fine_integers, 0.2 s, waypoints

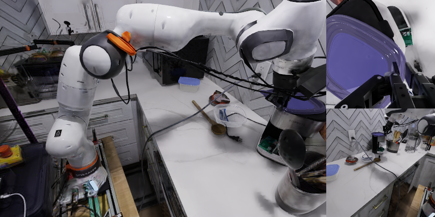R 689 -325 262, 38 -2 -93, -93 5 -38, 15. Camera 112 -558 582, 36 74 -57, 90 -44 -1
68897,-32492,26227,-19570,20672,-4006,1522

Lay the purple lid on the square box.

68417,-32427,27712,-19578,20651,-4041,0
